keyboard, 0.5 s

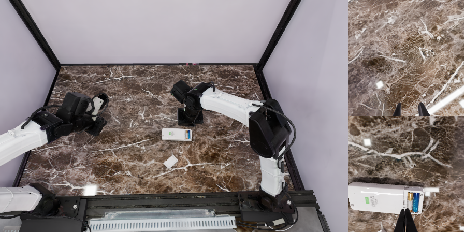R 74 768 431, -8 99 10, 100 8 2, 0. L -268 702 401, 27 81 51, 88 0 -47, 21. Camera 838, 2 85 53, 100 -2 0

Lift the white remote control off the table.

R> a2 f6 s6 i6 q20 j4 z77 L> x1
